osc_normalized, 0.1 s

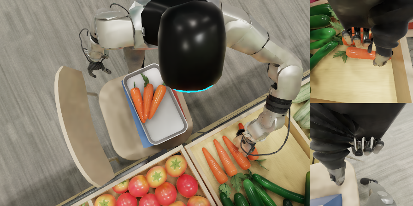R -47 -275 145, 30 55 -78, -1 82 57, 72, tips -17 -65 142, -16 -158 135, 5 -90 98, 16 -93 90, 31 -98 80. L 285 277 294, -16 69 -70, 59 -50 -63, 35, tips -16 83 137, -16 131 134, -3 95 93, 11 100 86, 25 101 78. Camera 230 -67 1159, -11 1 -99, 10 100 0

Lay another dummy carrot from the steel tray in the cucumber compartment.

[0.000, 0.000, 0.000, 0.000, 0.000, 0.000, -1.00, 0.000, 0.000, 0.000, 0.000, 0.000, 0.000, 0.000, 0.000, 0.000, 0.000, 0.000, 0.000, 0.000, 0.000, 0.000, 0.000, 0.000, 0.000, 0.000, 0.000, 0.000, -0.06, 0.000, 0.000, 0.000, 0.000, 0.000, 0.000, 0.000, 0.000, 0.000, 0.000, 0.000, 0.000, 0.000, 0.000, 0.000]
